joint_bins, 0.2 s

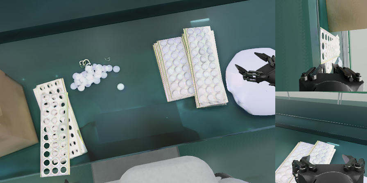R joints 41 -33 -69 115 66 -34 -32, 416 -468 251, 77 28 -57, 35 -94 1, 89. L joints 149 -71 -35 -118 -105 -9 43, 110 288 44, 95 3 -30, 31 -5 95, 22. Camera 116 -1 1208, 26 -5 -96, -19 -98 0

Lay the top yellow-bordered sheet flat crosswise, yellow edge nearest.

128 128 128 128 128 128 128 255 125 128 129 132 128 128 130 62
